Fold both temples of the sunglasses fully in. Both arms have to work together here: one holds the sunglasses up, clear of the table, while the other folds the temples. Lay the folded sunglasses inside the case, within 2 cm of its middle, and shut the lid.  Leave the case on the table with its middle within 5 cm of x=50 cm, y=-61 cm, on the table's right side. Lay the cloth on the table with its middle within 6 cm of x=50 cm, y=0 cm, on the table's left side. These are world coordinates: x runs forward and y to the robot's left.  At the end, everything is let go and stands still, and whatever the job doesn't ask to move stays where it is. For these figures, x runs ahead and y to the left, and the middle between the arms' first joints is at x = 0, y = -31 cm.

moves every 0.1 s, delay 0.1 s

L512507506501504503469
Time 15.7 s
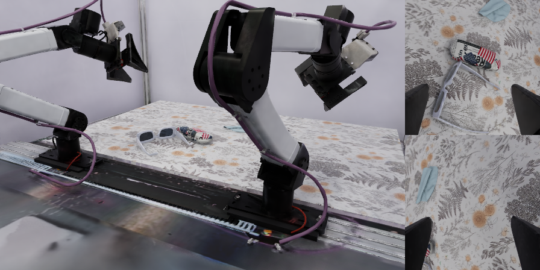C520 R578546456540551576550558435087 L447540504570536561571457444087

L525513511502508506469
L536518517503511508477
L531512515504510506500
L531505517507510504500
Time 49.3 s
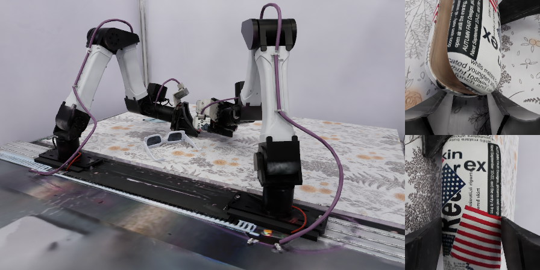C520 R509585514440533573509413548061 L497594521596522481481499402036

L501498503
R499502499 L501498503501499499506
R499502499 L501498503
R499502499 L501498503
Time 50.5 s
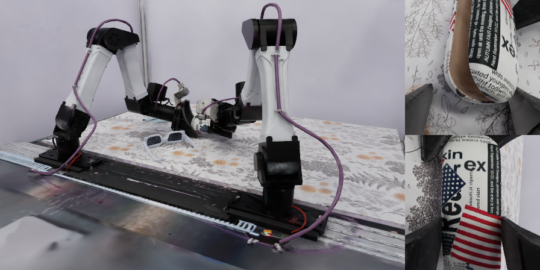C520 R507586512437534570509414550061 L497594523596523484484500401079

R504498504502503499490 L499500495
R504498504502503499490 L499500496
R504498504502503499490 L499500496
R504499505494503501490 L499501495
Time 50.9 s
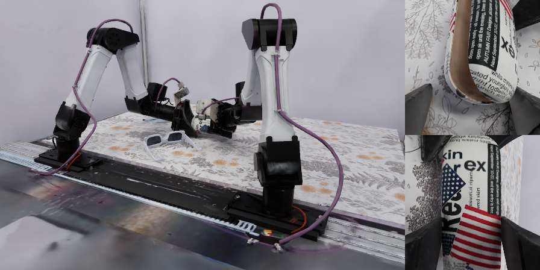C520 R507586513437534570509414550061 L497594523596522484484501401080

R504499507486503503490 L499502496
R505500508478502505490 L498503497
R505499508474502506490 L498504497
R506499505472501507490 L498505497
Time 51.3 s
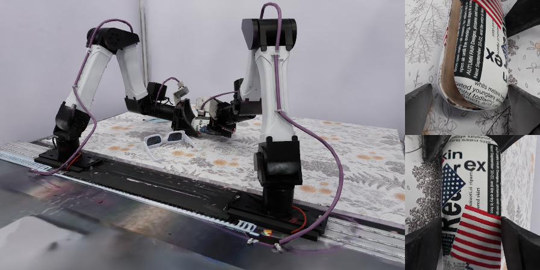C520 R507587514438540567510419557061 L498593522596521483482502402080

R505501501470501508490 L498504497
R507505499469501508490 L500504497498501502500
R509511497467501508490 L501504497498503502500
R511517494465502508490 L502504497498504502500
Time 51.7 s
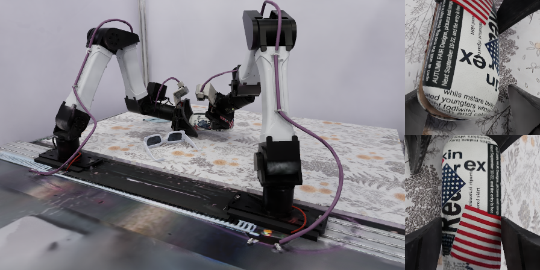C520 R505584518435552555513436576061 L497593522596521483482502402080

R511518492465502508490 L504503497499505501500
R510516491465502508490 L504502497500505500500
R510513491466502509490 L502503497500504501500
R509512489466502509490 L502504496500503501500
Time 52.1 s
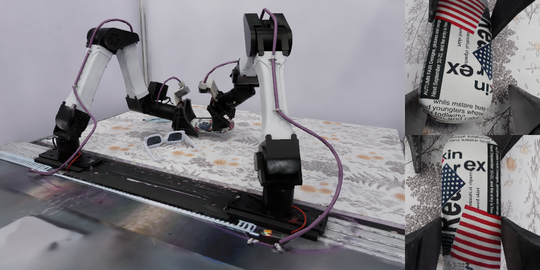C520 R506588519433563539516460590061 L498593522596522481481500402080

R508511488466502509490 L502503495500504500500
R509512488465502509490 L503501496501504499500
R510512487465503508490 L503501496501504499500
R511508486473503507490 L502502495500503500500
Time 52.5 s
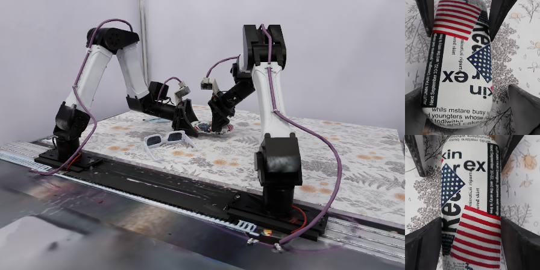C520 R505590520429567521517487598061 L498593523596522481480501402080

R512503484481504505490 L500503494
R512501483487503503490 L500503494
R511501486490503503490 L499503497
R510501489492503502490 L498504499
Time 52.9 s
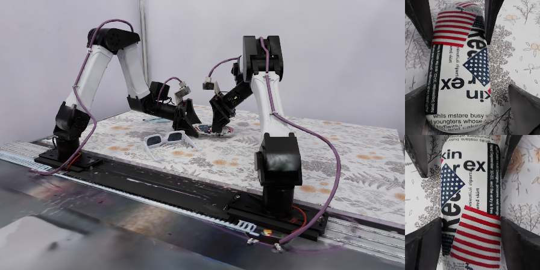C520 R506591519427567512517501598061 L499593521595521477476502403081

R510500492494503502490 L498504503499498501500
R509500494495503502490 L498504504499497501500
R507500495496502502490 L498503504499497501500
R502500497 L498502504
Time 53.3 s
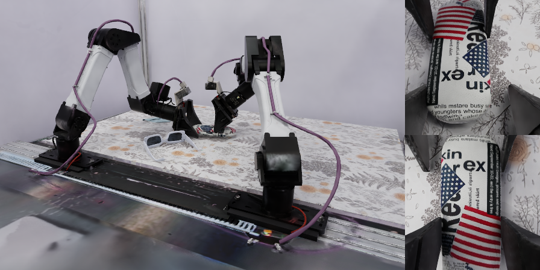C520 R507591517427567511519505598061 L499593520595521476475501403081

R498500499 L498501504
R496500500 L499501504
R496500500 L499501503
R497500500 L499501502
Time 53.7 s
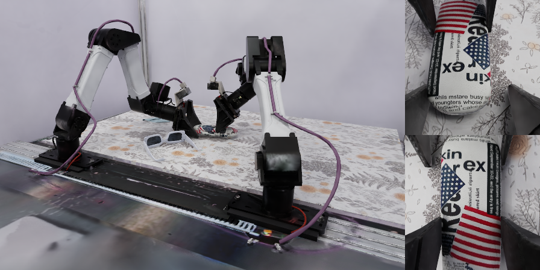C520 R509591517426567510521507598061 L499594521595522477476500403081

R497500500
R497500500
R497500500
R497500500
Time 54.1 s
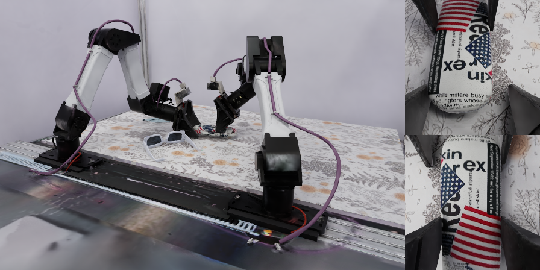C520 R509591517426567510521507598061 L499594521595522478478500403081

R498500500
hold
hold
L501500501500500500495
L501500502500500500495
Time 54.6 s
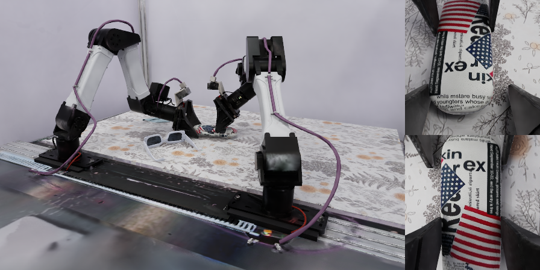C520 R509591517426566510520508598061 L499594521595522478478500403080

L501500502500500500493
L501500502500500500493
R500500499502500499490 L501499502500500500493
R500499499504500499490 L502499502500501500493
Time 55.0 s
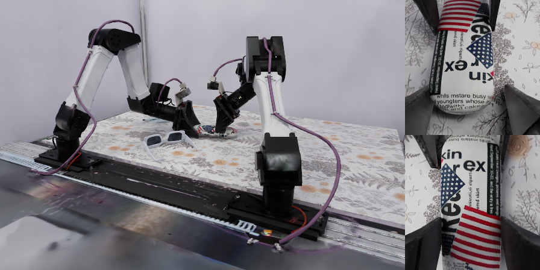C520 R509591517426566510520508598061 L499594521595522478478500402071

R500498499510500497490 L501499501500501500493
R501496499515500496490 L501499500500501500493
R501495500520500494490 L501499499500501500493
R501493502524501492490 L501499499500501500493
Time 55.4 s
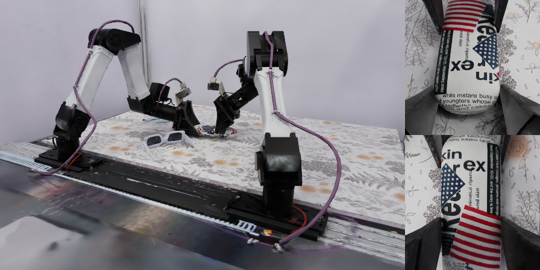C520 R509591516425565515520500598061 L499594522595522479478500402062

R501492502526501491490 L501499500500501500493
R501490503527501489490 L501498501500501500493
R501489504528501488490 L501498502500500500495
R501489504528501489490 L502498502501500500495
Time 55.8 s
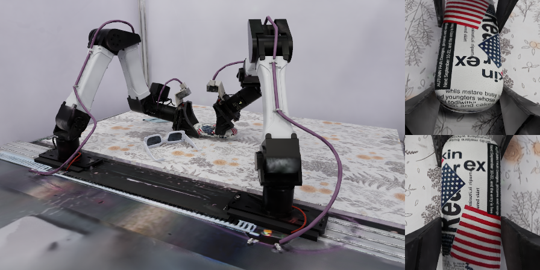C520 R509590515427562529521479596061 L499594521595522477477499403060

R501490503528501488490 L501498503501499500506
R500490502528501488490 L501498503
R500490502529501488490 L501498503
R500490502530501488490 L501498503
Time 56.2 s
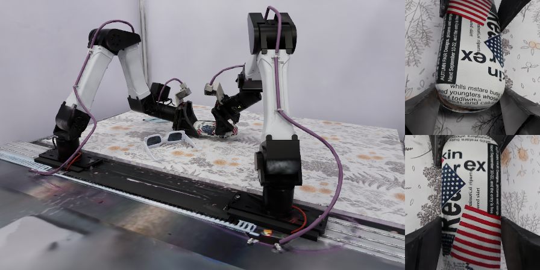C520 R509589514431558543520458588061 L499594521595522477476499403061

R499490502530501488490 L501498503
R499490501530501488490 L501498503
R499490501531501488490 L501498503
R499490501531501488490 L501498503500499500506
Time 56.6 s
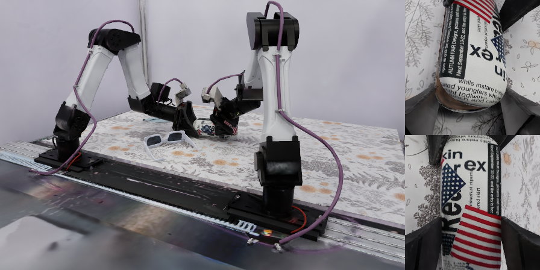C520 R509588513434550556519438576062 L499594521595522476476500403062

R499490501532501487490 L501498503
R498491500532501487490 L501498503
R498492501525501488490 L501498502500499500506
R498493502518501491490 L501498501
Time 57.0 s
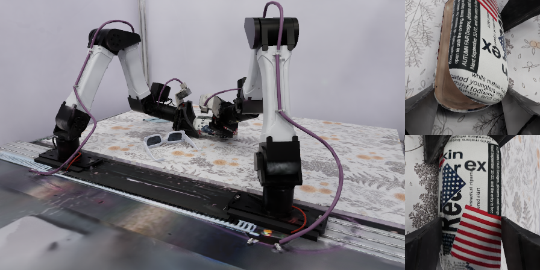C520 R509587513437540566515423562062 L499594521595522477476500403064

R498494503512501493490
R497495502508501494490 L500498499500500499506
R497496501507501495490 L500498499
R497496501507500495490 L500498499
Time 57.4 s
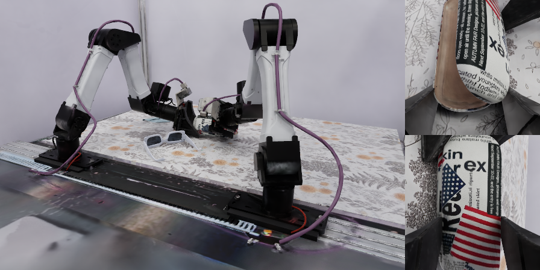C520 R509587514439536570512416553061 L499594522595523478478500403065

R497496500506500496490 L500499498
R497497500504500498490 L499499498
R497498500 L499499498
R498498500 L499499498
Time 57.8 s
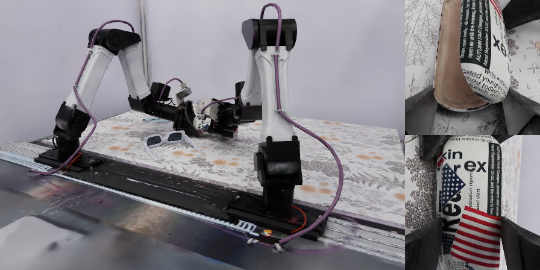C520 R509586514441535573509413549061 L499594522595523479478500402065

R498499500 L499499497
R498499499 L499500496
R498500499 L499500496
R498500499 L499500496
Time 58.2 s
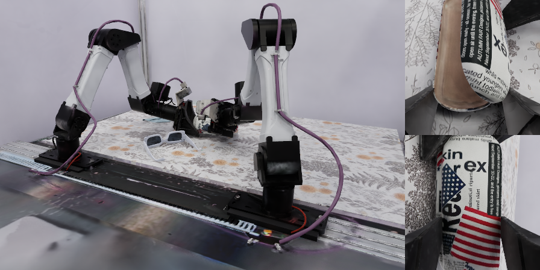C520 R509586514441534573509413548061 L499594523595522479479500402065

R498500499 L499501497
R498500499 L499501497
L499501498
L499501497
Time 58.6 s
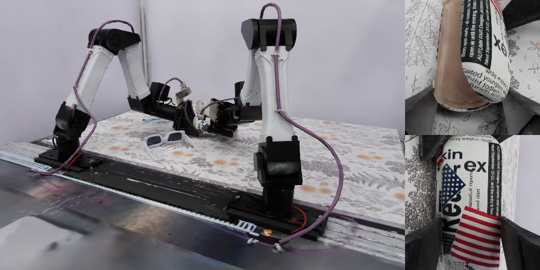C520 R509586514441534573509413548061 L499594522595522479479500402065

L499501498
L499501498
L500501498
L500501498
L500500498
L500501498
L500501498
R499500499499499500524 L500501498500501500514
R500500500500499500524 L500501498500501500512
R500500500500499500522 L500501499500501500510
R509500504500504499500
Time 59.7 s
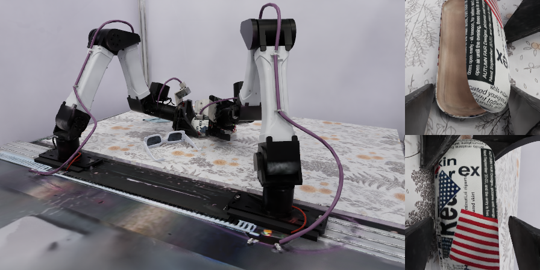C520 R505585512436533569508413549083 L499594522595521477477500403077

R515501506500506498500 L501502502
R514501506500507498500 L501502502
R512501505500506498500 L501502502
R511501505500505498500 L501502502
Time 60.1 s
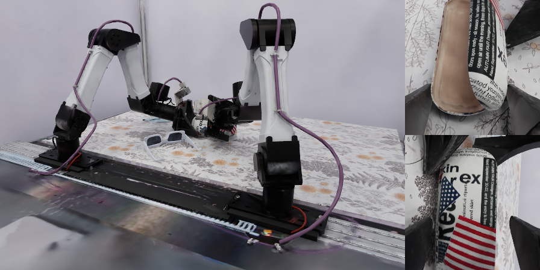C520 R505585512435533569508413549084 L499593521595521477477500403077

R508500504500504499500 L501502502
R505499491 L488495505
R502497479 L475488509
R500497477 L474487508
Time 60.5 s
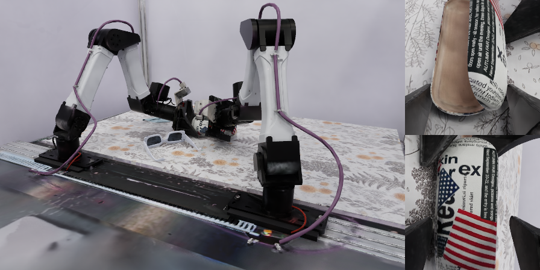C520 R507586513439535571508413549084 L499594521595521477477500403077

R497488473 L468476508501497503500
R495487470 L469469505501497506500
R494486475503499501500 L474476499500498506500
R494475482497499503500 L476469498499495511500
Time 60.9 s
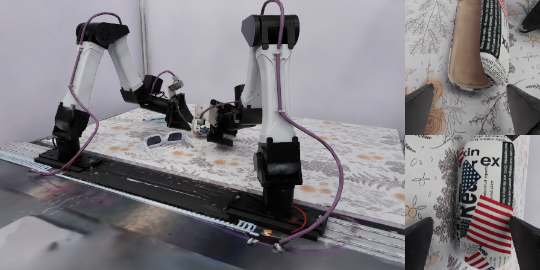C520 R508588505441537571508415551084 L492588525595523481480501402077

R493465490492499504500 L475469500497490517500
R492455492484498506500 L472467495496485521500
R492448496480498508500 L471462493499481520500
R493456494478499510500 L468476481500478517500
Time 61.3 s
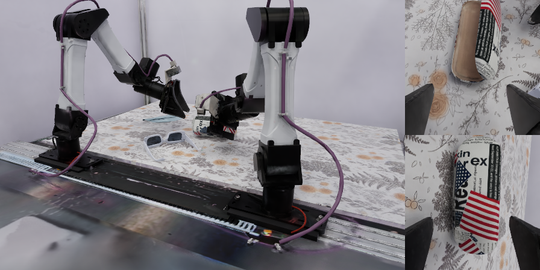C520 R509582501441540570510418556084 L486577525593533487486500401077

R494472485475500512500 L467494469498476515500
R497491480477501511500 L471510469495479513500
R500495480481503513500 L471515470495477511500
R500488483487506516500 L472510475497475509500
